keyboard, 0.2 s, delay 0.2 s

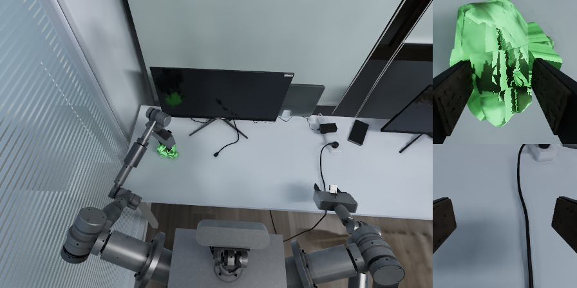R 517 1109 486, 7 61 79, 100 0 -9, 78. L -253 1162 744, 6 100 7, 76 0 -65, 47. Camera 1238, 1 84 55, 100 -1 0

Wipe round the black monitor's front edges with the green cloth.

L> r10 s1 x1
